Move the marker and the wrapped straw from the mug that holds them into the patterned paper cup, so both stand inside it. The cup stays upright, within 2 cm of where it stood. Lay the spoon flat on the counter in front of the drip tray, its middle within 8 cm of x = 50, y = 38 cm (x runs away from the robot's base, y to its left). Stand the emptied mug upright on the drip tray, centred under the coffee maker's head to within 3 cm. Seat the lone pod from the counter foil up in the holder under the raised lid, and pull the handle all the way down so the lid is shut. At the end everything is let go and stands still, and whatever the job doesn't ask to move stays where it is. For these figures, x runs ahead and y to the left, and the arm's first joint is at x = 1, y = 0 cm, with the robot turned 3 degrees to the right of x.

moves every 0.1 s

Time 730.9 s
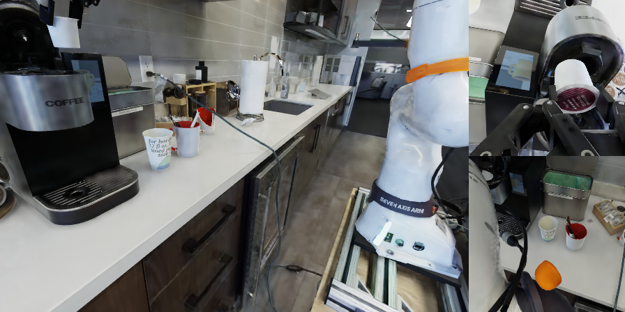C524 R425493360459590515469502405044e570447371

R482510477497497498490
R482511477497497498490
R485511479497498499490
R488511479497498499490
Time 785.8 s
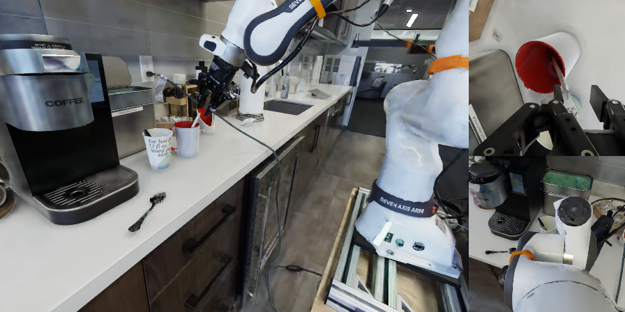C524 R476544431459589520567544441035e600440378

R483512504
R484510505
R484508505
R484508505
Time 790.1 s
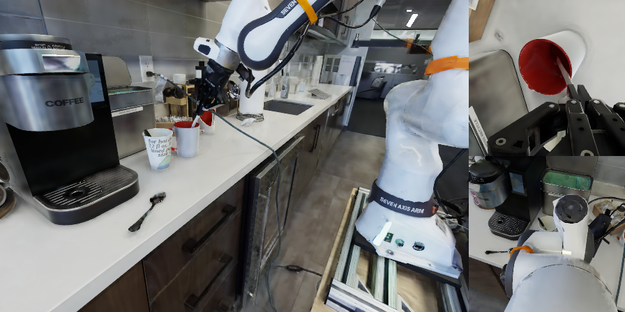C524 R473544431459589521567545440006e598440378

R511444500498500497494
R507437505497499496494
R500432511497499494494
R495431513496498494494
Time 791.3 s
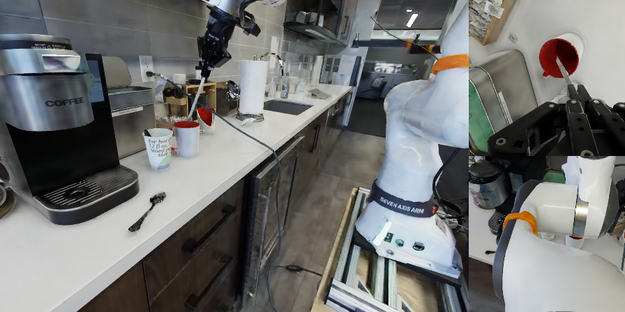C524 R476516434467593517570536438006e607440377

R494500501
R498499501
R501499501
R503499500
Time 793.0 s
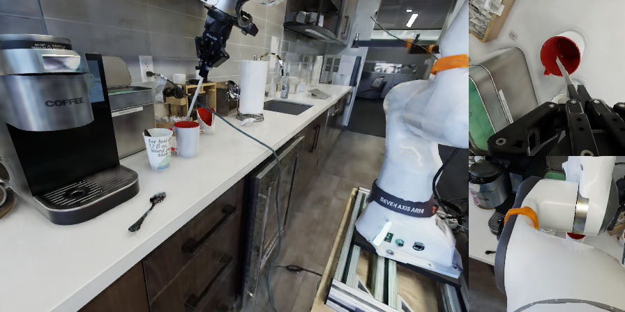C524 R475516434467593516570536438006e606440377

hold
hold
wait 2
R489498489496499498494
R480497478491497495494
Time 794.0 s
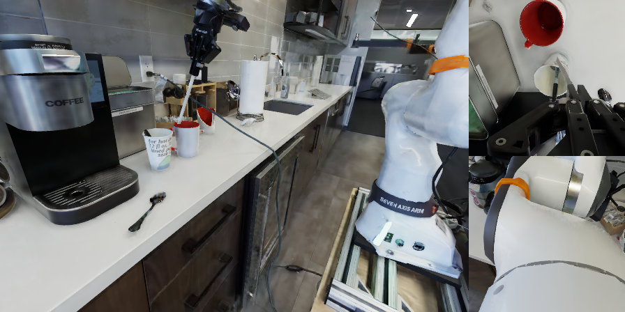C524 R469514421472596499574521437006e599440378

R463511479490496492494
R466524482493496493494
R473527487496497495494
R478535492498498496494
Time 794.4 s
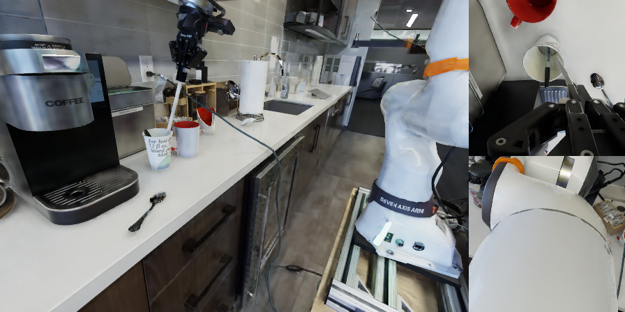C524 R462519414477597490577512437006e589441378

R482540496499499497494
R484533500
R484536502
R486537502
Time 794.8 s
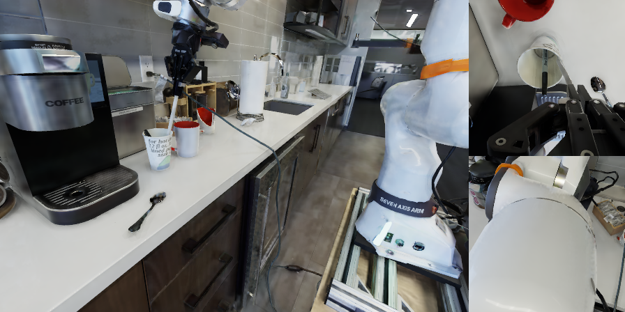C524 R459529413480597489578508437006e583442378

R487537502
R489528502
R490524502
R490521501
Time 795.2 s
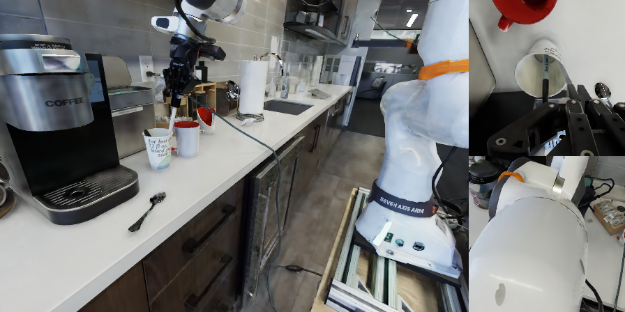C524 R458537412481597489578508437006e580443378

R491520501
R491520501
R492518502
R492517502
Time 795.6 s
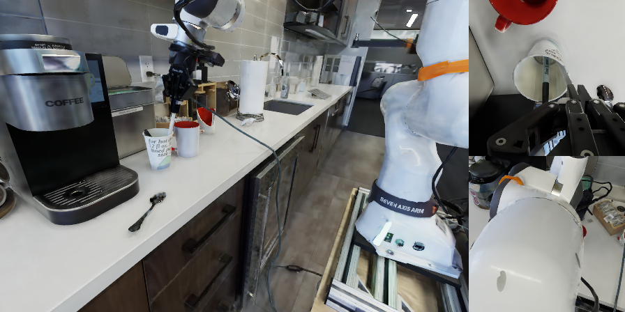C524 R457541412480597489578508437006e578444378

R492516502
R492516502
R492515502
R493512503501499501540
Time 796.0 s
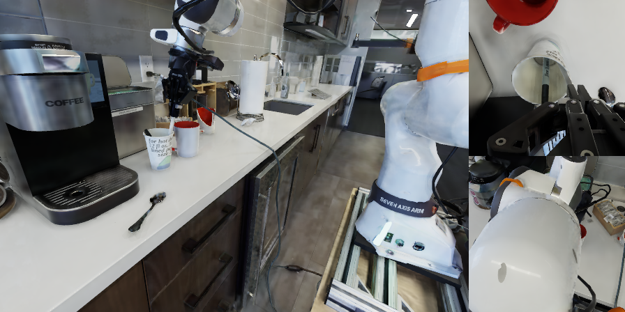C524 R457543412480597489578508437006e577444378

R493509503501499501540
R494507503501499502540
R494506503501499502531
R494506502501499501522
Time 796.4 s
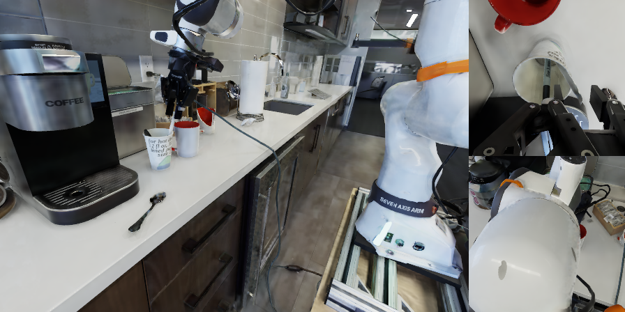C524 R456544412480597489578509438035e576445378

R495506502500499501513
R496505502
R497503503
R499500503
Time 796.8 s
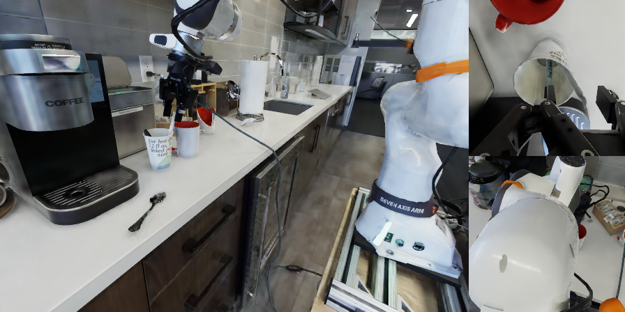C524 R455546412479597489578510438048e575445378

R499498502
R499497501
R499497500
R499498500
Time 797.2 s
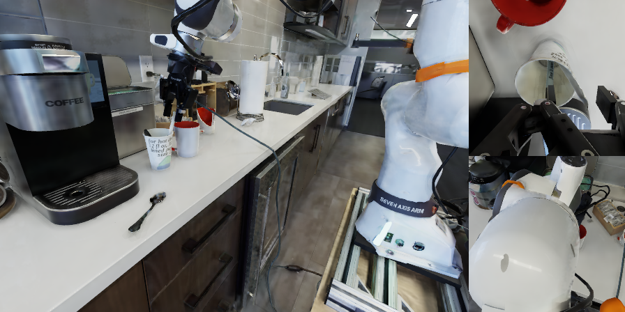C524 R455546413479597489578510438048e575445378

hold
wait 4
R507486504498503501500
R513471509497505504500
R519474515494510508517
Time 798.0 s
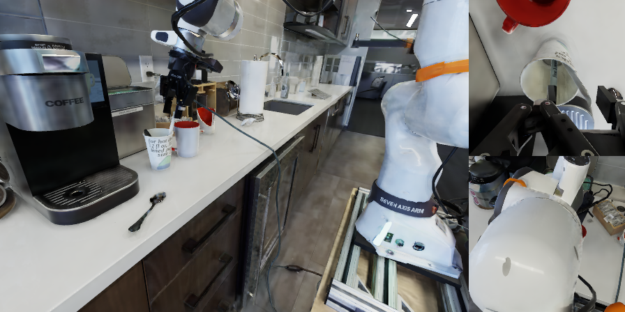C524 R455542415476596489576511436049e577445378

R525480517491514511517
R529494518489516513514
R530505518490516515505
R530510517490517515512
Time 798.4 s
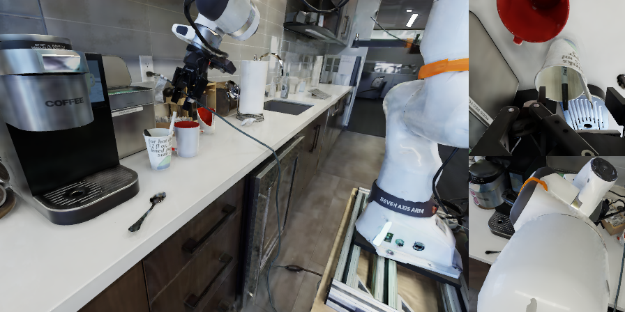C524 R459539422461591483564513424066e584442380

R530511516490517515513
R530511515490517515510
R529511516490517515500
R529514517491517515510
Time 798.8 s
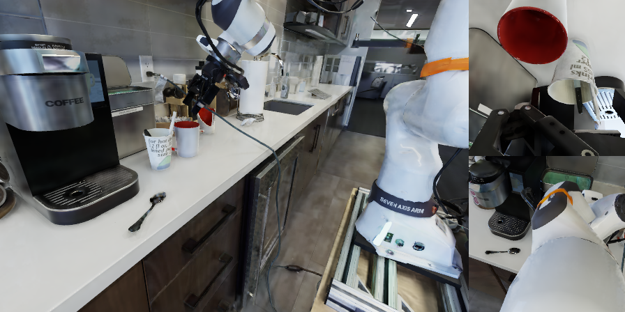C524 R464542427447583482549513414078e589441380

R528516517491516515510
R527521517491516515510
R525525518491516515500
R522532518491516513500
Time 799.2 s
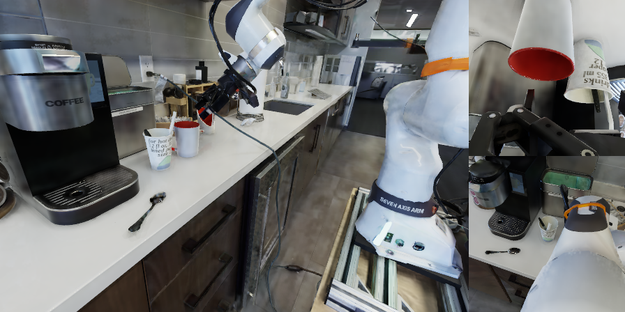C524 R470548435428568485529509405088e590441381

R518536517492514511500
R514536513494511508500
R510533510495508507500
R508528508496506505500
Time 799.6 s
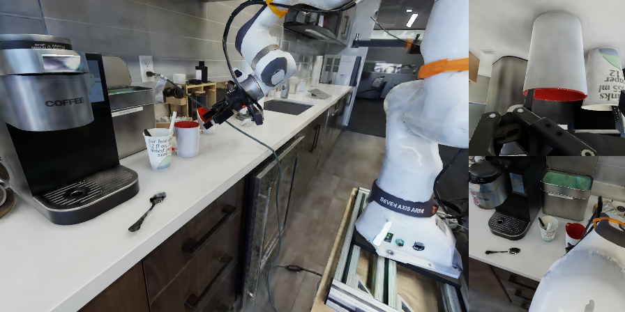C524 R473557439420560491515505401088e586443383

R507524507496505505500
R507520505496503504500
R506517504497503503500
R507514503498502502500
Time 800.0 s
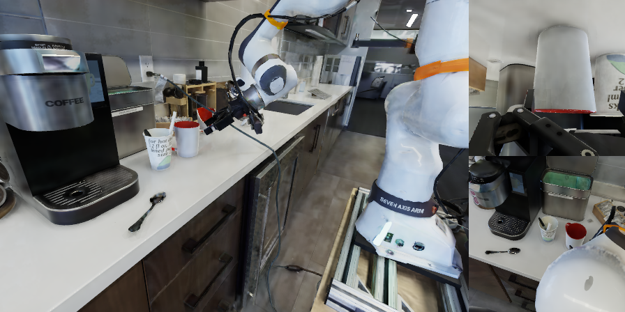C524 R474562441418556493511502401088e581444384

R506513502498502502500
R506512502498502503500
R506512502498502503500
R507511501498501502500
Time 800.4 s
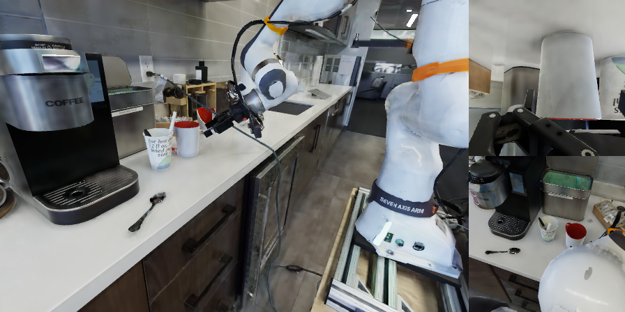C524 R474565443416554494507501400088e578445385

R507509500
R506506498
R506504498
R505502498
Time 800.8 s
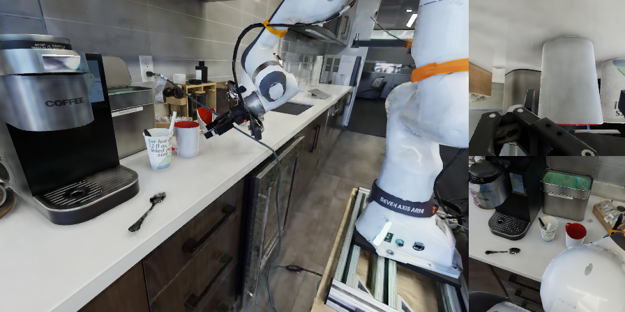C524 R474566443416553494507501400088e577445385

R506502498
R505503497
R505503497
R503502497
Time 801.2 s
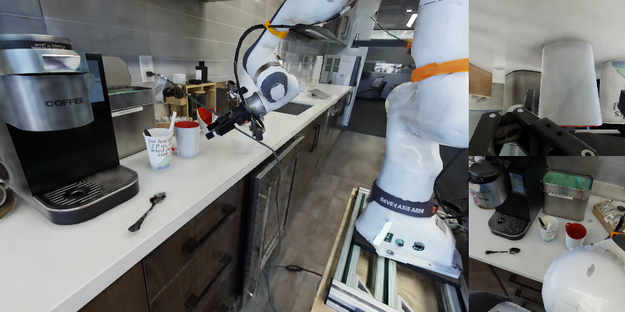C524 R475567443415553494507500400088e578445386

R501500497
R500499498
R499499498
R499499498
R499499498
hold
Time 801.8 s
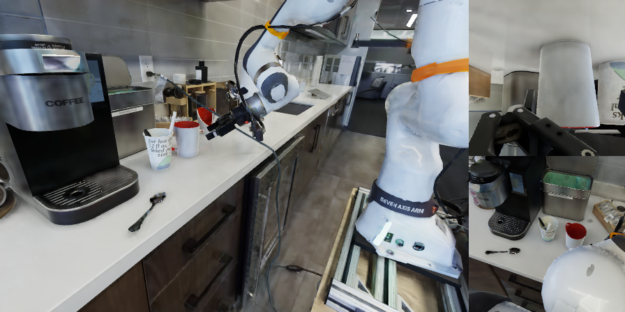C524 R475567443415553494508500400088e577445386

hold
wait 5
R488504500
R476510500
R476510501
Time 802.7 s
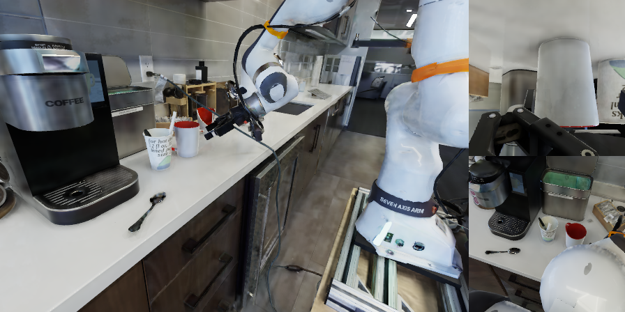C524 R474567442415553493508500400088e577446385

R471515502
R470518503
R475517504
R475517504
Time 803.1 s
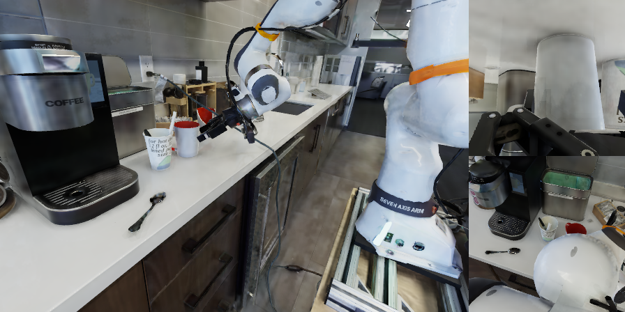C524 R468568441415553493508500400088e572448385

R477516504
R477515503
R481513503
R483512503
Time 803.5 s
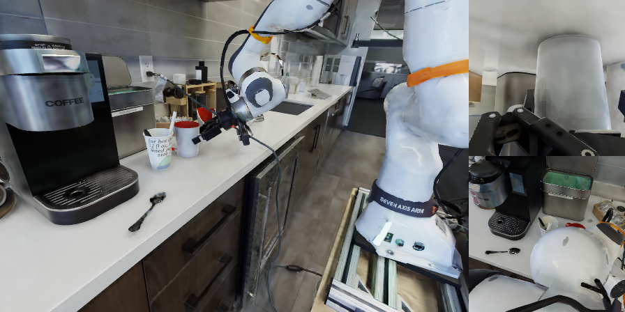C524 R464571441415553493508501400088e568450385

R484512503
R483511502
R483511502
R483512501
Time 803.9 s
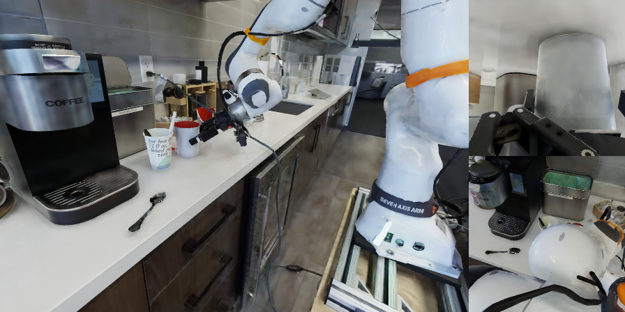C524 R461572441415553494508501400088e565451385

R485512502
R487511502
R490510502
R491508502
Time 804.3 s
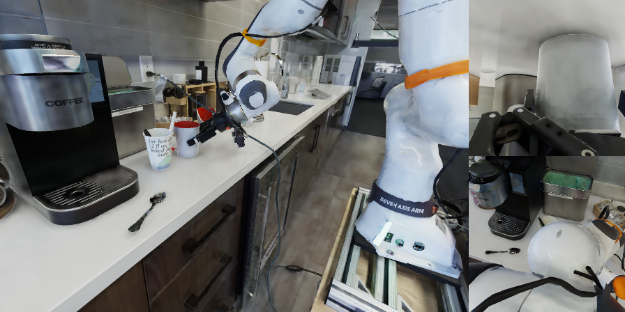C524 R460573441416553494509502400088e563452385

R492508502
R492507501
R493507501
R495506501
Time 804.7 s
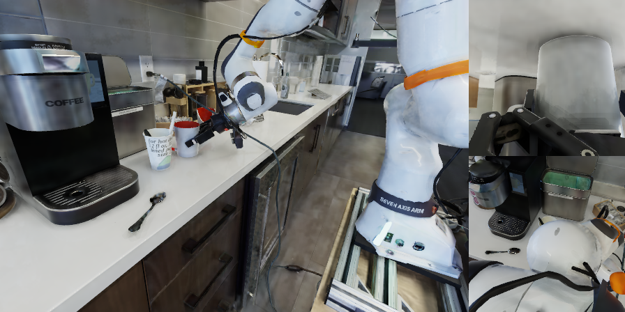C524 R458574441416553494508501400088e562453385

R498503502
R500501502
R501498502
R501497501
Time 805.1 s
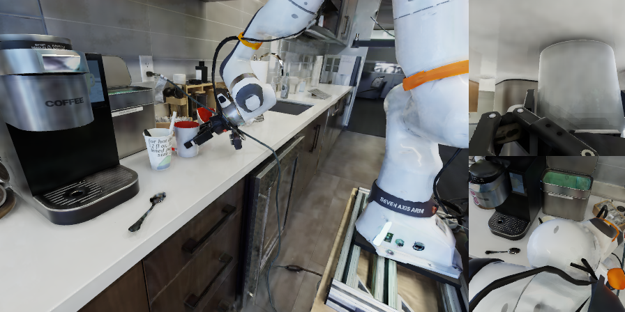C524 R457575442416553494507500400088e560454385

R501497501
R501498499
R501498499
R501498499
R501498499
R501498499
R501498499
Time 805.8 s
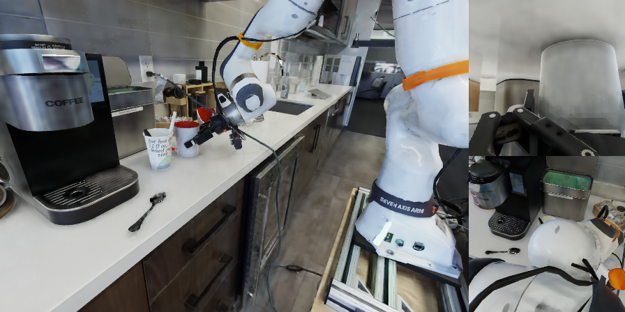C524 R457575442416553494507500400088e561454386

R501498499500500500460
R501498499500500500460
R502498499500500500460
R502499499500500500460
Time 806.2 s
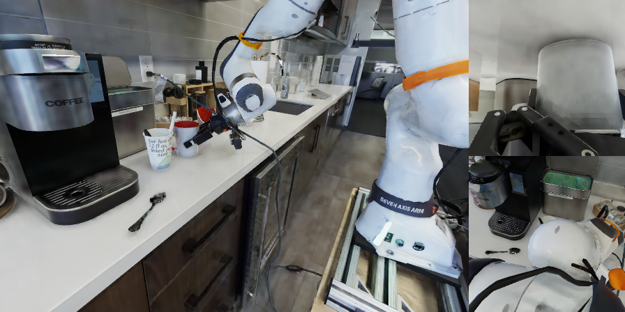C524 R457575442416553494507500400082e561454386

R502499499500500500460
R502499499500500500460
R502499499
R502499499
R501499499
R501499500
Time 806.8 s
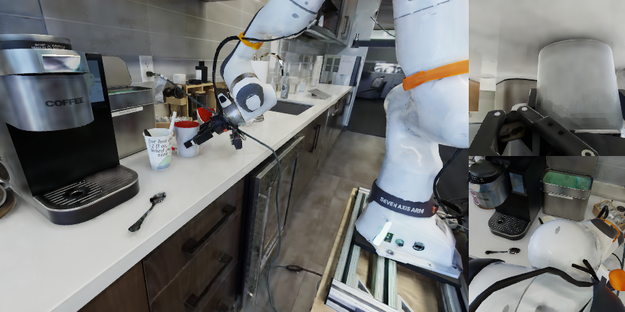C524 R458575442416553494507500400082e561453386

R503489500
R506480500
R515469501
R523462503
